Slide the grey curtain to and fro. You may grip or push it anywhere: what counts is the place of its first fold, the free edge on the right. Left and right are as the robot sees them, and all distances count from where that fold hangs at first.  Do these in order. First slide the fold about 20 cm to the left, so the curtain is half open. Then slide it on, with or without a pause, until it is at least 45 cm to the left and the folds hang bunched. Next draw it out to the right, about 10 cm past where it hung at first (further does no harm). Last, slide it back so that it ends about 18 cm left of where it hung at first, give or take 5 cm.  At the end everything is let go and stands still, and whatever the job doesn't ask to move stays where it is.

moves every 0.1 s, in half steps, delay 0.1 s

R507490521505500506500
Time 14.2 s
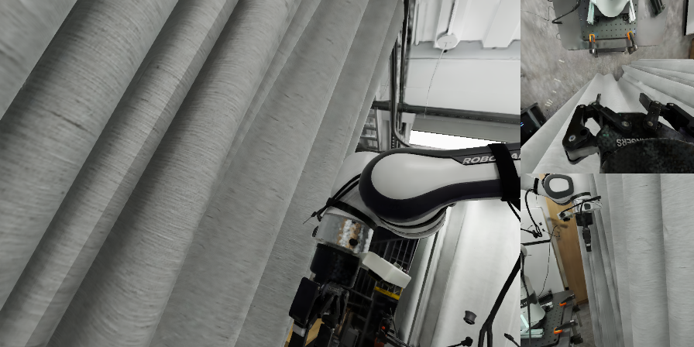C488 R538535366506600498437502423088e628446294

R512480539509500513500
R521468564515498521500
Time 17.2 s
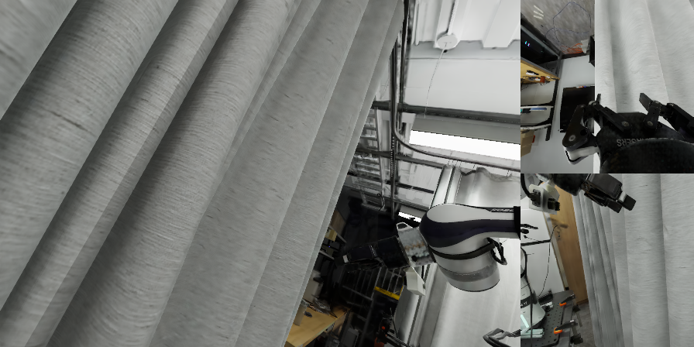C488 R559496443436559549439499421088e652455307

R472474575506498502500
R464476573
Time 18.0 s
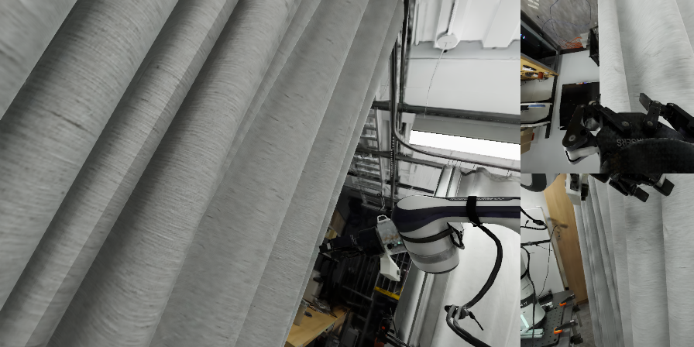C488 R550494456435558549439499421088e644451321

R479490531
R480490527
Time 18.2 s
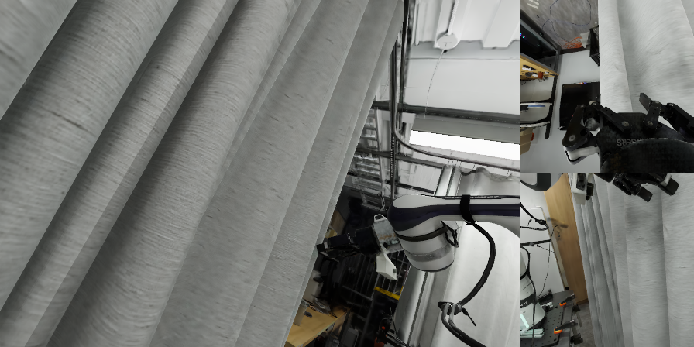C488 R549494457436558549439499421088e643451323

R480490527
R483492522
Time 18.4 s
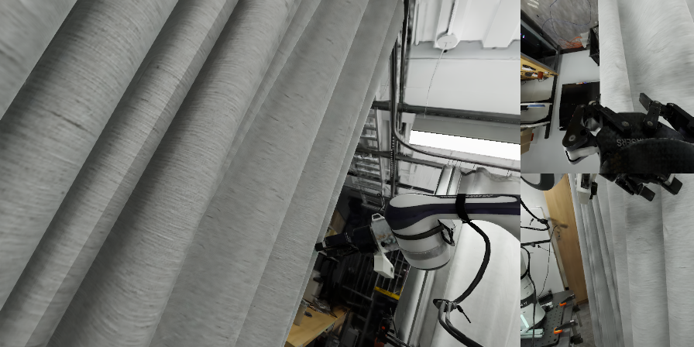C488 R547494459436558549439499421088e641450324

R485492523
R485492523
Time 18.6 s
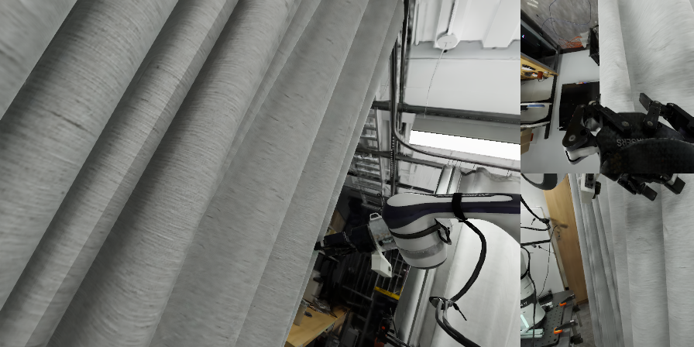C488 R546494459436558549439499421088e641450325

R485490523
R486490519
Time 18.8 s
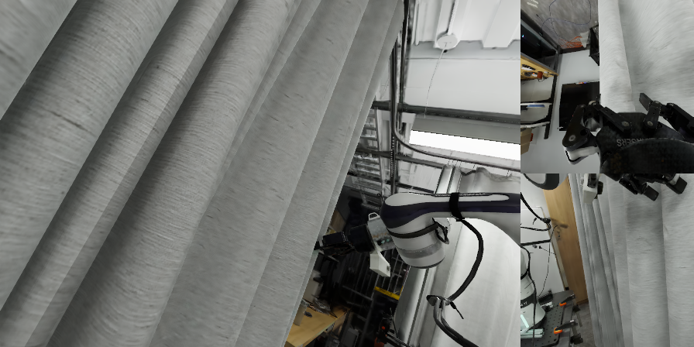C488 R545494460436558549439499421088e640450326

R491490516
R494492515
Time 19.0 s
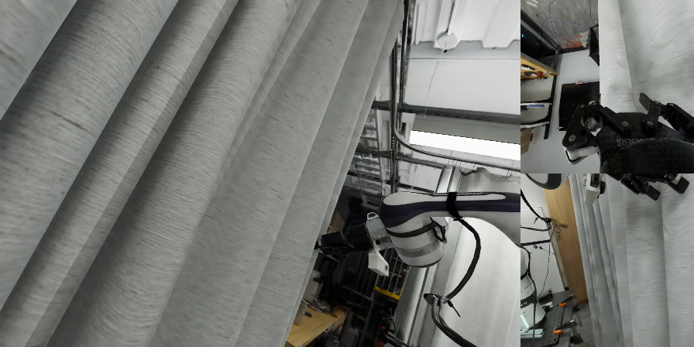C488 R545494461436559549439499421088e639450326

R496492513
R494492513
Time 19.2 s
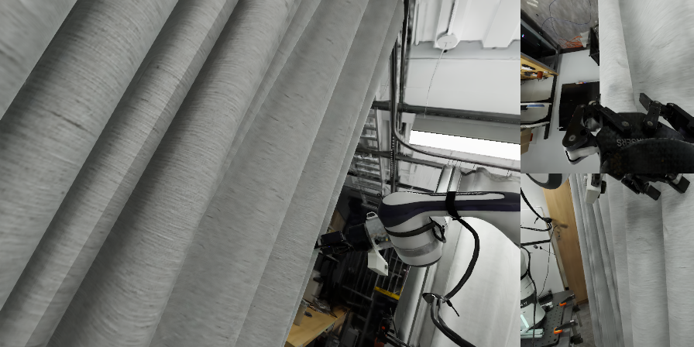C488 R545494461436558549439499421088e639450326

R495492509
R496494507
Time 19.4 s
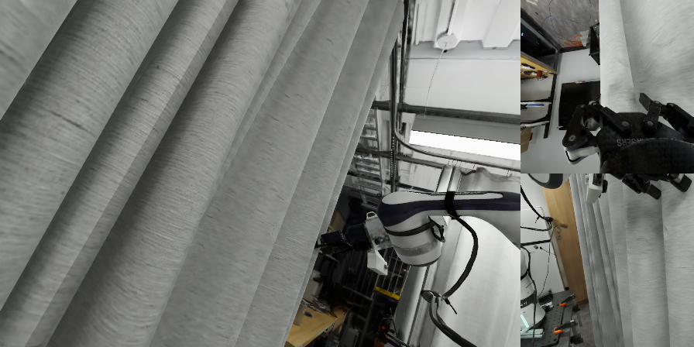C488 R545493462435558550439500421088e639450327

R499498504
hold
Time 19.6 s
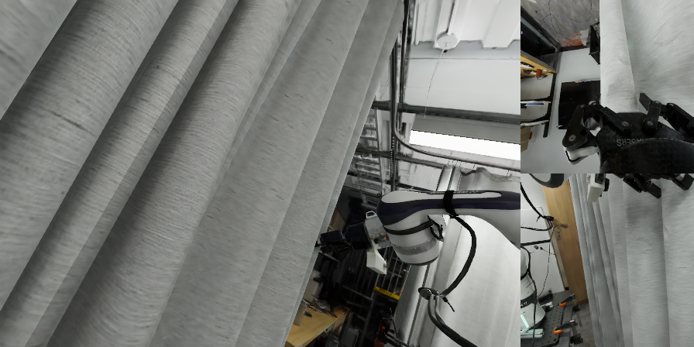C488 R544492462435558550439500421088e638450327

hold
hold
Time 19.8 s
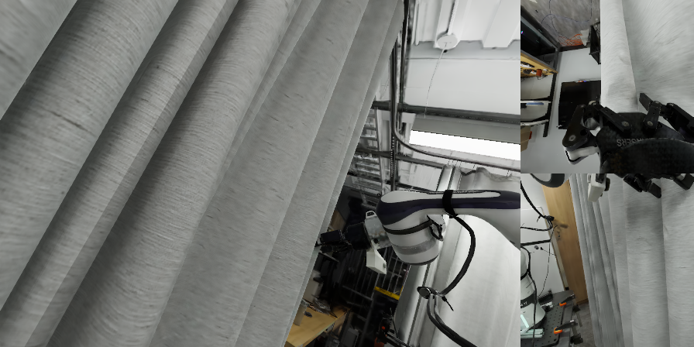C488 R544493463435558550439500421088e638450328

hold
R501500498499500502460
R501500498499500502460
